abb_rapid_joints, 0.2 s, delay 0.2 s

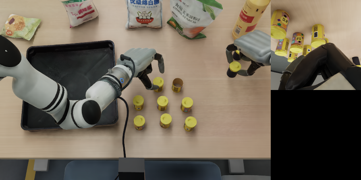R joints 47 -74 -15 -73 -82 53 7, 407 -267 95, -19 39 -90, 84 55 6, 29, tips -19 95 120, -35 120 143, -32 75 86, -48 77 74, -62 75 62. L joints -77 -107 -3 -83 20 58 10, 378 -53 79, -21 -63 -75, 95 -31 -1, 44, tips 4 90 125, 20 129 145, 21 76 82, 37 80 72, 54 79 61. Camera 6 -17 867, 39 3 -92, 2 -100 -3
T_ROB_R: MoveAbsJ [46.7,-74.3,-14.5,-73.3,-81.6,52.9,7.3], vmax, fine, tool0;
T_ROB_R: g_MoveTo 28.8;
T_ROB_R: Set_thumb [-19.4,95.0,120.1];
T_ROB_R: Set_index [-35.0,119.5,143.5];
T_ROB_R: Set_middle [-32.0,75.3,85.7];
T_ROB_R: Set_ring [-47.5,77.3,73.6];
T_ROB_R: Set_little [-62.4,75.2,62.2];
T_ROB_L: MoveAbsJ [-76.7,-106.8,-2.8,-82.6,20.5,57.8,10.1], vmax, fine, tool0;
T_ROB_L: g_MoveTo 44.0;
T_ROB_L: Set_thumb [3.5,89.8,125.2];
T_ROB_L: Set_index [19.7,128.6,144.6];
T_ROB_L: Set_middle [21.5,75.9,81.6];
T_ROB_L: Set_ring [37.4,80.4,72.0];
T_ROB_L: Set_little [53.6,79.5,60.7];

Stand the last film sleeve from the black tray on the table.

T_ROB_R: MoveAbsJ [50.7,-73.9,-14.0,-77.4,-81.9,51.5,4.3], vmax, fine, tool0;
T_ROB_R: g_MoveTo 22.1;
T_ROB_R: Set_thumb [-19.4,94.9,120.3];
T_ROB_L: MoveAbsJ [-76.7,-106.7,-4.2,-93.4,6.2,74.9,18.2], vmax, fine, tool0;
T_ROB_L: g_MoveTo 49.2;
T_ROB_L: Set_thumb [3.4,90.3,124.6];
T_ROB_L: Set_index [19.8,127.9,144.5];
T_ROB_L: Set_ring [37.5,80.4,72.1];
